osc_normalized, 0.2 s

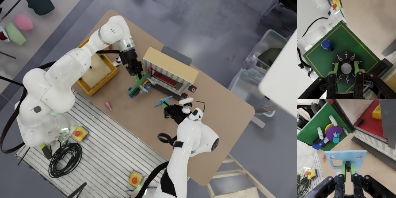R 505 -115 194, 11 80 -59, 74 -46 -49, 9. L 539 90 190, -50 -81 -31, 61 -7 -79, 33. Camera 361 -111 1267, 11 8 -99, 59 -81 0

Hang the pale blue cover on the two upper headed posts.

[0.020, 0.070, 0.021, 0.005, -0.178, 0.136, 1.00, 0.000, 0.000, 0.000, 0.000, 0.000, 0.000, 0.99]
